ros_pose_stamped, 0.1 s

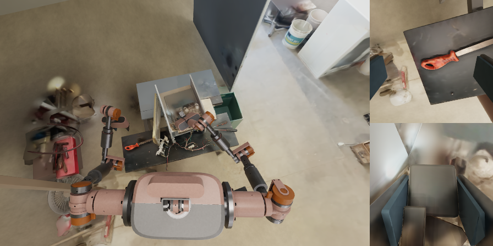R 502 15 279, 52 36 -78, 57 -82 0, 34. L 450 423 199, -1 0 -100, 0 -100 0, 78. Camera 18 -32 1353, 38 2 -92, 1 -100 -1
right_pose: {position: {x: 0.5019, y: 0.0150, z: 0.2789}, orientation: {x: -0.899, y: -0.283, z: -0.318, w: 0.100}}
right_gripper: {position: 0.0344}
left_pose: {position: {x: 0.4503, y: 0.4226, z: 0.1985}, orientation: {x: -1.000, y: -0.001, z: 0.006, w: 0.001}}
left_gripper: {position: 0.0779}

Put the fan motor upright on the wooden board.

right_pose: {position: {x: 0.5026, y: 0.0132, z: 0.2843}, orientation: {x: -0.899, y: -0.283, z: -0.318, w: 0.100}}
right_gripper: {position: 0.0250}
